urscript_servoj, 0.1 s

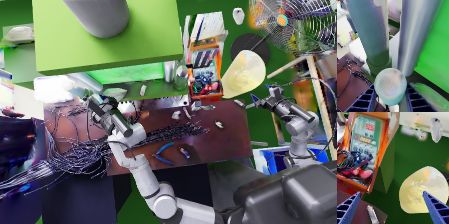R joints -10 -7 -8 -138 -14 88 -93, 435 -229 204, 79 10 -60, 13 -99 0, 92. L joints -86 74 -58 -48 66 50 62, 661 532 426, 79 32 -53, 38 -92 1, 41. Camera 407 302 1316, 10 -4 -99, -39 -92 0
servoj([-0.1790, -0.1306, -0.1314, -2.4117, -0.2465, 1.5354, -1.6217]) # right
rq_move(29) # right
servoj([-1.5087, 1.2844, -1.0166, -0.8452, 1.1594, 0.8773, 1.0764]) # left
rq_move(154) # left

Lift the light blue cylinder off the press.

servoj([-0.1736, -0.1808, -0.1069, -2.4117, -0.2613, 1.5215, -1.5657]) # right
rq_move(71) # right
servoj([-1.4328, 1.4358, -1.0112, -1.0862, 1.1765, 0.8886, 0.9906]) # left
rq_move(255) # left
